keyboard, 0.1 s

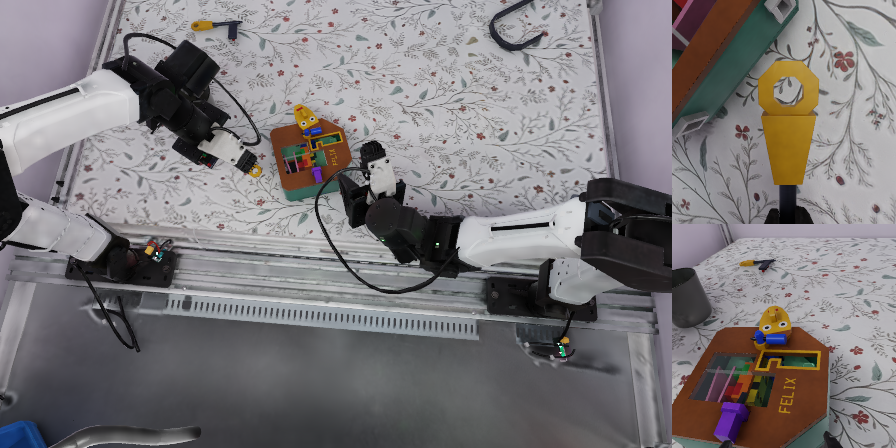R 35 730 330, -46 33 82, 89 17 43, 43. L -203 766 390, 33 94 1, -55 20 -81, 7. Camera 854, 0 95 31, 100 -1 0

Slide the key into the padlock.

R> a6 r4 w4 k1 q1 j4 L> d6 r3 w4 i1 q3 l3 x7
